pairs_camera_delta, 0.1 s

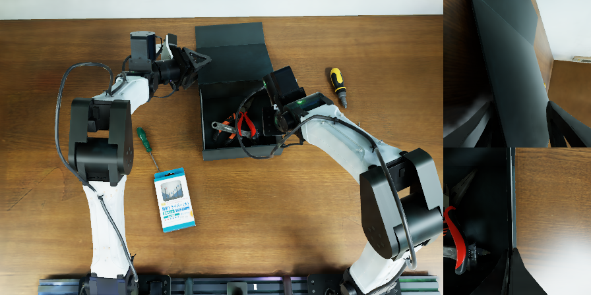R 142 -65 908, -1 -3 100, 100 -6 1, 4. L -49 -217 979, 80 -25 55, 38 -49 -78, 49. Camera 903, 0 -34 -94

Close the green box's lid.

R: position x=-7 y=+5 z=+1 rotation rx=-1.1 ry=-0.2 rz=-1.0 grip=-4 | L: position x=-7 y=-26 z=-46 rotation rx=+17.8 ry=+0.6 rz=+7.2 grip=+3
